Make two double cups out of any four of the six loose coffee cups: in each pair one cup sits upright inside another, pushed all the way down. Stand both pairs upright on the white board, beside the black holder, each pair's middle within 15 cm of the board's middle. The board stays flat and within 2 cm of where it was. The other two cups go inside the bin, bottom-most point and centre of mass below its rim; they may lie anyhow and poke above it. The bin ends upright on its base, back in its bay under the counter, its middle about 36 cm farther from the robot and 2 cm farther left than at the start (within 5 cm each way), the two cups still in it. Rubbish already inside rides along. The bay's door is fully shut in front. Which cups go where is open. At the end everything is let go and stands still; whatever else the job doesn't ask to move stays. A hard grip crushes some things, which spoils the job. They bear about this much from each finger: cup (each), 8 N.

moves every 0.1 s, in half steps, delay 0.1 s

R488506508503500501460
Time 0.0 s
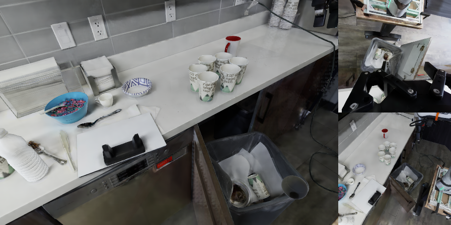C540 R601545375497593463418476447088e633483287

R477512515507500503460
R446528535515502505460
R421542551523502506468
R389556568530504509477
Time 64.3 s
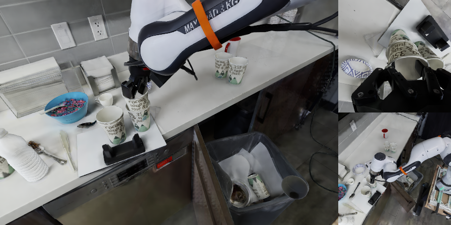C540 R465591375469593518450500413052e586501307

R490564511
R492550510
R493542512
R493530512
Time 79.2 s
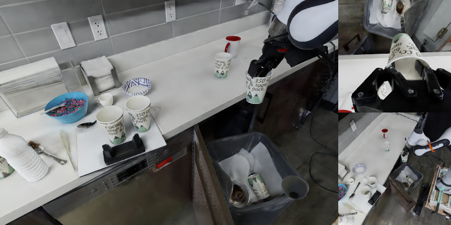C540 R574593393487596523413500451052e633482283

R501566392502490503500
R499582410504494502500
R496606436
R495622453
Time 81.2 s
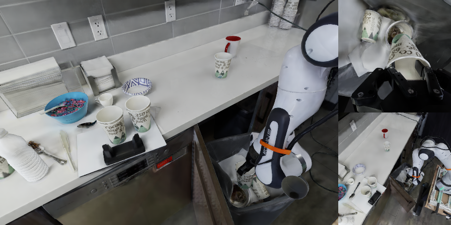C540 R574706367489598515416499446052e593543348

R498672530506502501500
R499650532508502502500
R499622532508502502500
R498602530508502502500
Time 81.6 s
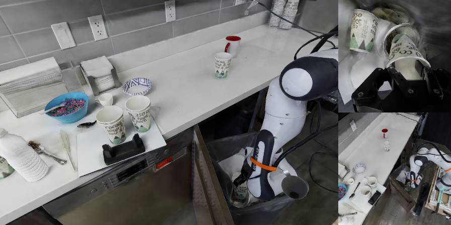C540 R574726367490598514416499446052e591563351

R497582528508500502500
R498570525508500502500
R501548523508500502500
R501532521506500501500
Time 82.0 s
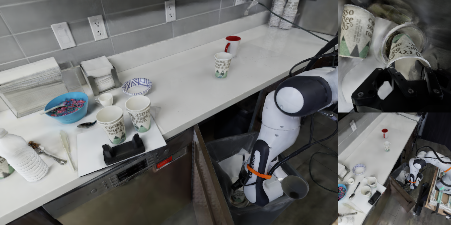C540 R574738368489598515416499447052e592575351

R500518519506500501487
R500510519506500501487
R502508518506500501490
R503506515
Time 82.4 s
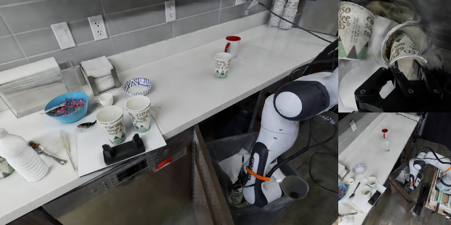C540 R574740369489598516415499447040e592578350

R505506511
R500500500500500500500
R500500500
hold
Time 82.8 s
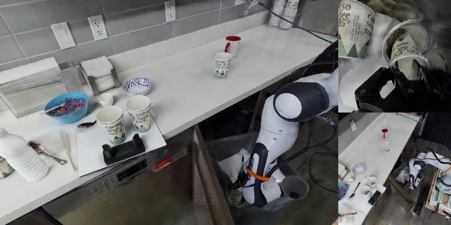C540 R574740370489598517416499446039e592579350

hold
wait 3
R499482498
R499466498
R498424497
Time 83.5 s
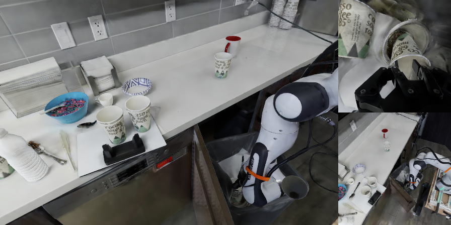C540 R574740370489598517416500446039e592578350

R499384496500500500500
R502336492
R504304488500500500500
R507284481
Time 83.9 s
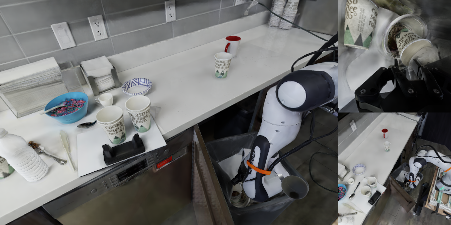C540 R572729373488597519416500446039e592567351

R512274475
R516272470497502499500
R519272466
R522276464
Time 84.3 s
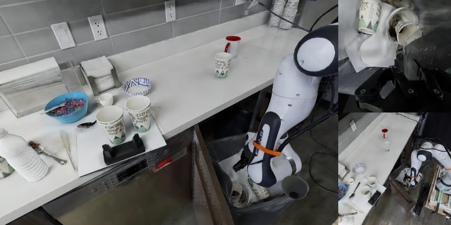C540 R571701375486597521416500446039e594541348

R522278464495500496500
R520278465
R519280464496502498500
R519280464
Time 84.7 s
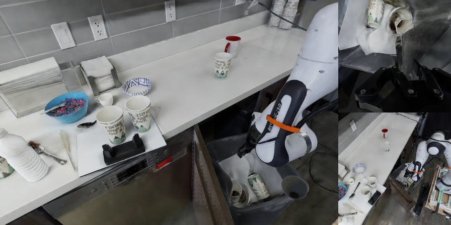C540 R571673375486597521416500446039e601513335

R518282462497502499500
R518282462
R517284460500502500500
R516294466
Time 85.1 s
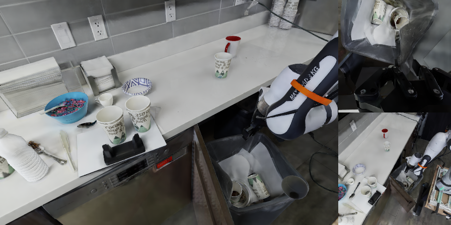C540 R572643376486597521416500446039e612492311

R515302471
R513322487503504501500
R511338502
R506360524
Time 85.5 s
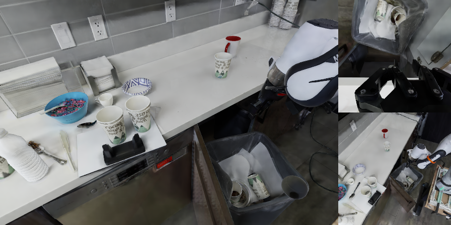C540 R572615376485596522416500445039e626483285

R503376546500506500500
R499396572500508500500
R497412590502510499500
R495432613502512499500
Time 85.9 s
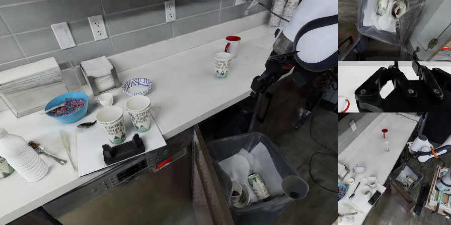C540 R571596384483595525416499446039e632482276

R491450628502514499500
R485472649499514498500
R481488665499516498500
R475502681498516497500
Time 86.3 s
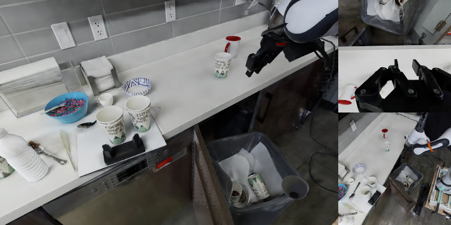C540 R570586402483594529413499451039e628483284

R473510692498516497500
R471514696499516498500
R468514700501516497500
R468514700501516497500
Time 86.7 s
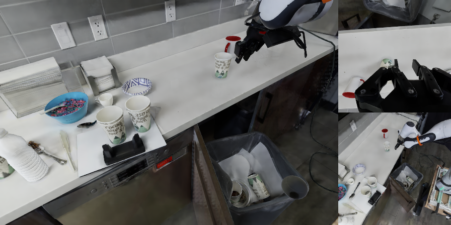C540 R567586428484593532410499456039e620487304

R467512698501516497500
R470512680501514497500
R472514662502514499500
R475528626499512498500
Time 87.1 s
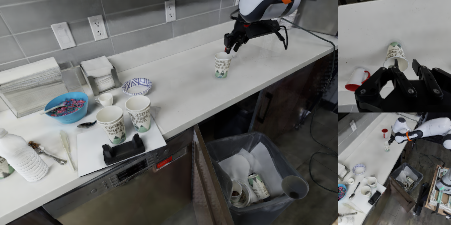C540 R564587454485593534408499461039e614497323

R479542595499510498500
R481548563499508498500
R485548539499506498500
R487532520499506498500
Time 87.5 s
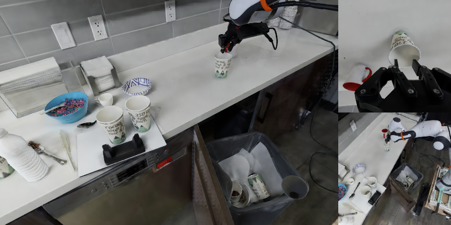C540 R562593467486593535407500463039e610507334

R490512514
R490498511
R491494508
R492494505
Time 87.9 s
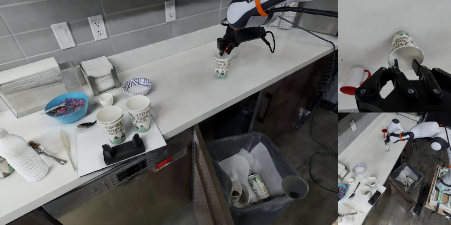C540 R562596468486593534407500463039e609509337

R493498504
R494500502
R494502502
R494502499
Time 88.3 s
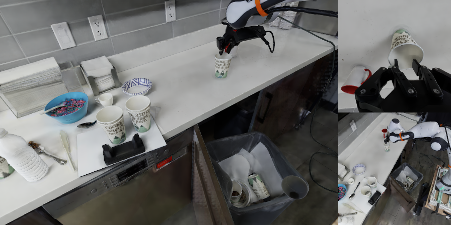C540 R561596469486593535406499465039e609510337

hold
hold
R504498499
R504498499
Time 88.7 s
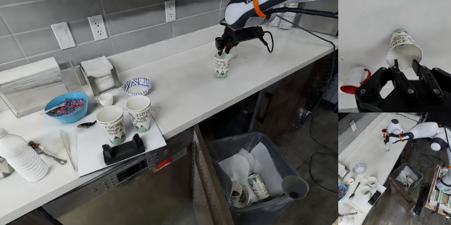C540 R561596469487593535406500465039e608510337

R503500498
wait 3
R498514497
R496528498
R494542499
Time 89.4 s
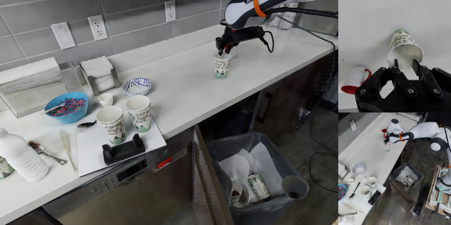C540 R561597469487593535406500465039e608510337

R494550499
R494536502
R495520503
R496506505505500504513
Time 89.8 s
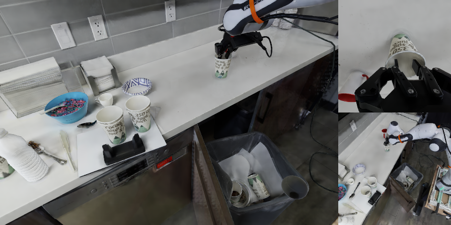C540 R560603468488594533406500465039e607512338

R498500504505500504513
R498498504505500504510
R498498504
hold
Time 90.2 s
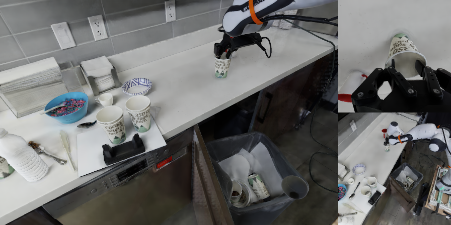C540 R560603469488593534406500465053e607512339

hold
R501504494
R501502494
R501500494
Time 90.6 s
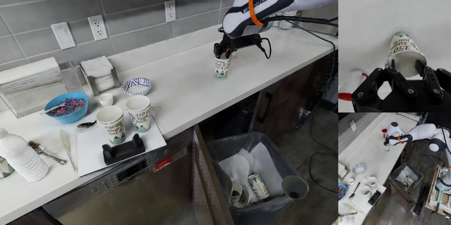C540 R560603469487593535406500465053e607512339

R499496496
R499496496
R499504496
R498512497
R498520497
R498528497
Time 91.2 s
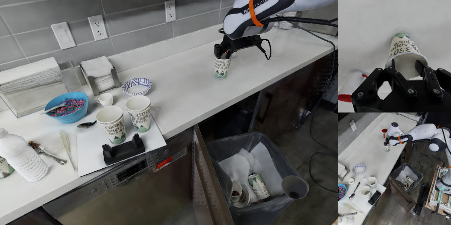C540 R560604469487593535406500465053e607512339

R497530499
R497536499
R497534499
R497532499
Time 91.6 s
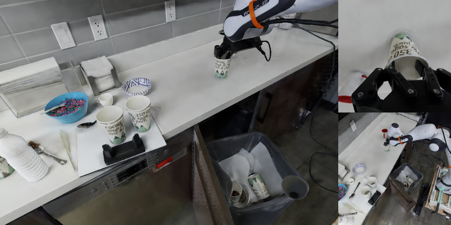C540 R560606469487592536406500465053e607512339

R497532499
R497530499
R497518499
R497506499
R497478499
R497448499
R497420499
R499396498
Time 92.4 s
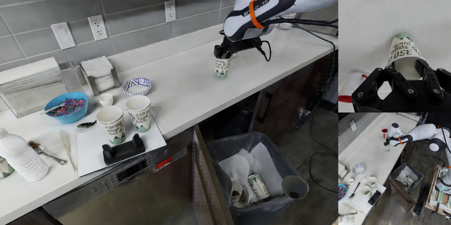C540 R560604469486592536406500465052e608512338

R499402498
R501418497
R501450497
R500474500
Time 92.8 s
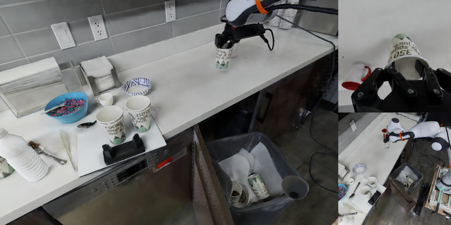C540 R560591469486592536406499465052e609508335

R500486500
R501490502
R499490503
R499488503
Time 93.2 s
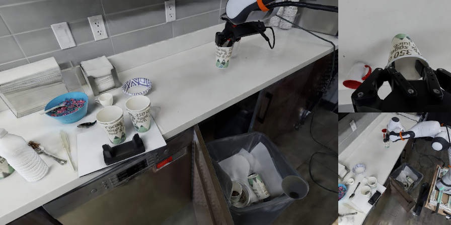C540 R560591468486592536406499465052e609508335

R499488503
R499492506
R501496504
R501502504
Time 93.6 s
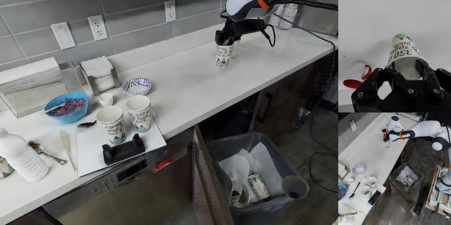C540 R560589468486593535406499465052e609508335

R501504504
R501506504
R499504503
hold
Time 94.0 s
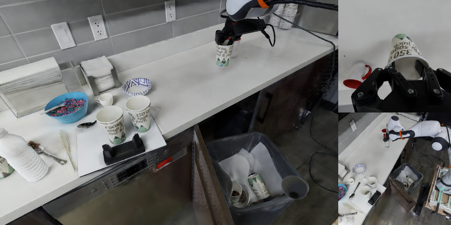C540 R560589468486593534406499465052e609508335

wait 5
R507500486
R513500472
R528500434499500498500
R543498398496500498500
R562494354
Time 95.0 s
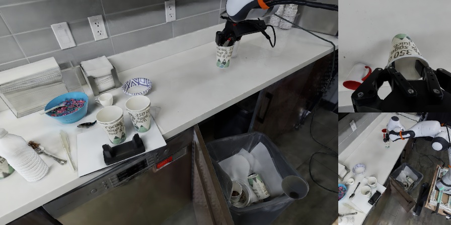C540 R561590466487593534406499465052e610507334

R575490322496502498500
R584490299496502498500
R588492284495502496500
R589498282
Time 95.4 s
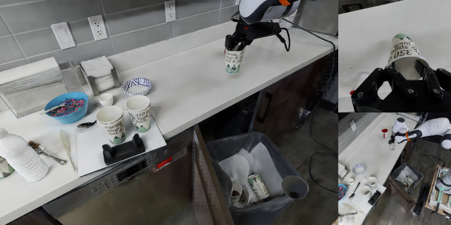C540 R569590448488595530406499466052e615496321

R588502284498502497500
R583518298498502497500
R575530312498500497500
R567552336499500496500
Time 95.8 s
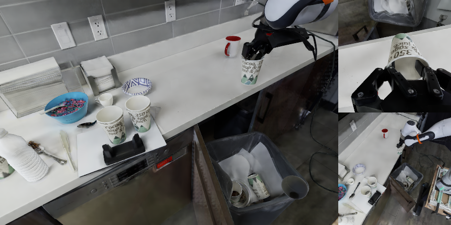C540 R580591423489596526406498467052e623486302

R559568356501500494500
R551590381
R542606401
R533628423
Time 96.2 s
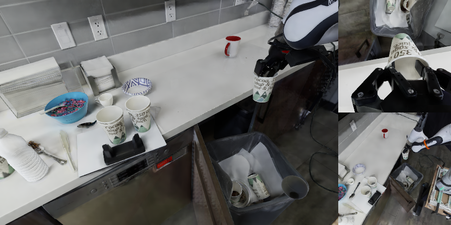C540 R587601405490597524406499466052e627483292

R527644442
R518664462
R511680476
R506690487500500500500
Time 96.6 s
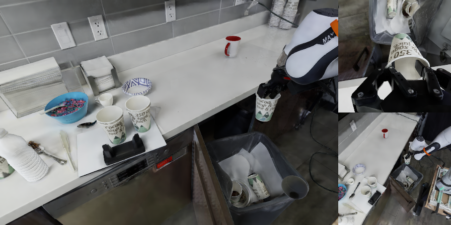C540 R591621398491596525406500467052e624485299

R501696490
R497696495
R496694501
R494694506
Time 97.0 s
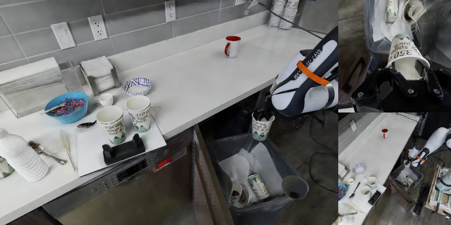C540 R592648395492597524406500467052e616496321

R493694507
R491694508
R488694508
R487690509
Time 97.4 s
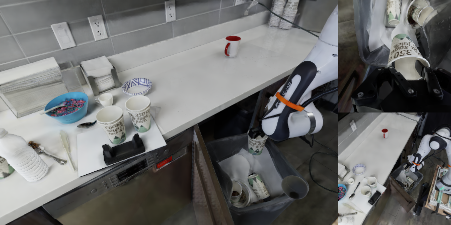C540 R593676395493597523406501467052e611516342

R485686510
R485662510503498505500
R485638510505498504500
R484608513505498504500
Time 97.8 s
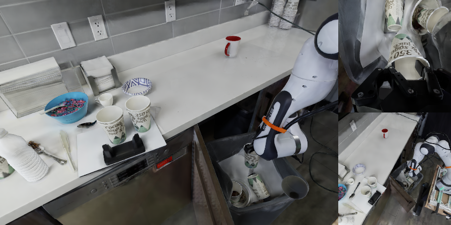C540 R593702394494597522405501468052e608540354

R484586513506498506500
R483566511506498506500
R485554510506498506500
R486532507505498504500
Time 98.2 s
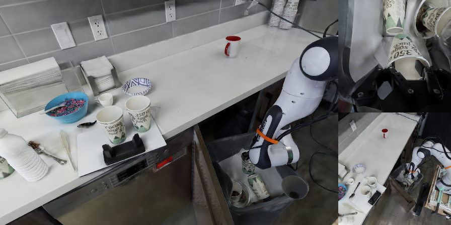C540 R593716395494597522405501468052e607555357

R486516504505496504500
R488502503505496504487
R488498500505496504487
R489498498503498505490
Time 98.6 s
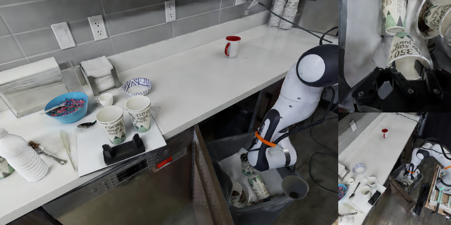C540 R592720396493597523405501468045e607559358

R490496495
R492494495
R493494497
R495494496
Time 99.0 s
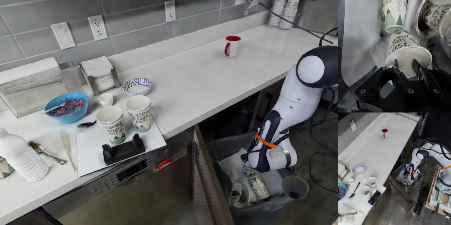C540 R592720396492597524406501466039e607560358

R497494495
R498496494
R500496493
R501496494
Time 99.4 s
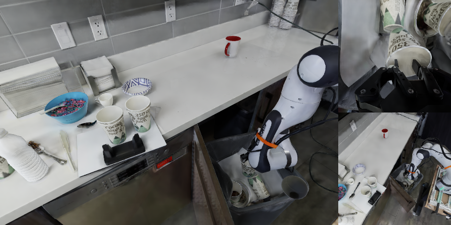C540 R591720396491597525406499467039e608560358

R502496496
R502496499
R500496500
R500496500
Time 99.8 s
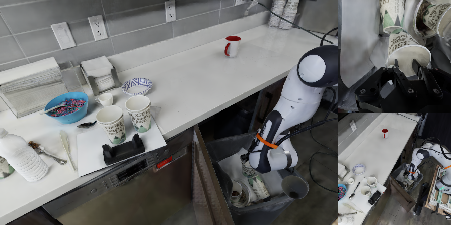C540 R591720396491597524405499467039e608560358

R500496500
R500496500
R500496500
hold
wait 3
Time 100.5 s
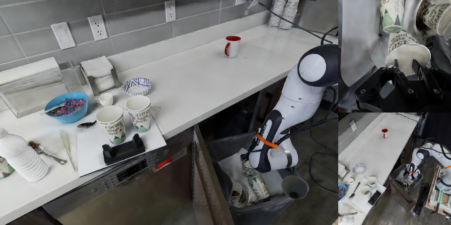C540 R591719396491597524406499467039e608559358

hold
R500488500
R500474500
R500438500
R500408500
R497392495
R493386490
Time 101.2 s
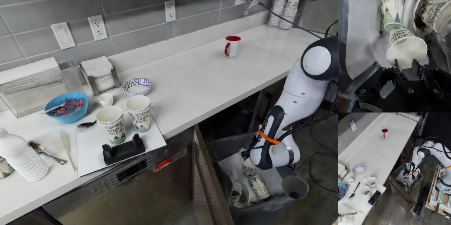C540 R591712397491596525406500467039e608553357

R478404474493502497500
R465424461490506495500
R438452445486512493500
R412472435484514494500
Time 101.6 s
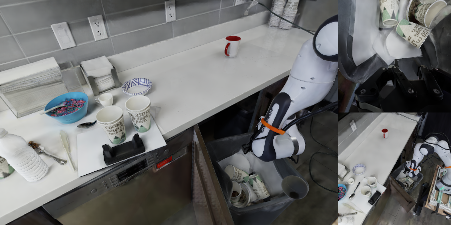C540 R588699395491597524405499468039e606539353

R385488422481518493500
R369496416480520492500
R362504413482520490519
R358510421485520491519
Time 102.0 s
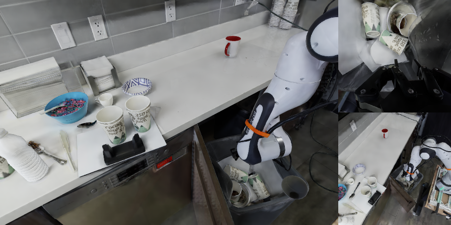C540 R568696380495599514403498476042e589533342

R370520437491514494516
R385530449495510496507
R418534470499506498500
R445538486
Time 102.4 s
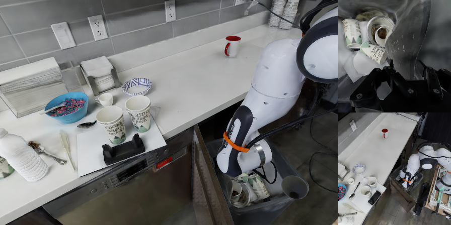C540 R551697369497599510402499480058e575533331

R472534501
R486530512
R492526513
R492522513
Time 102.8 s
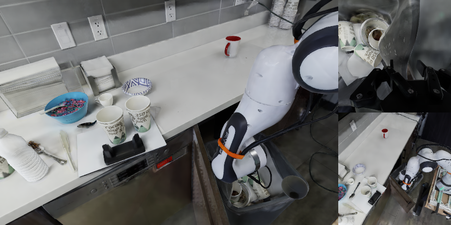C540 R547698367497599510402499481058e572535328

R490520511
R489518509
R490518507
R493514504
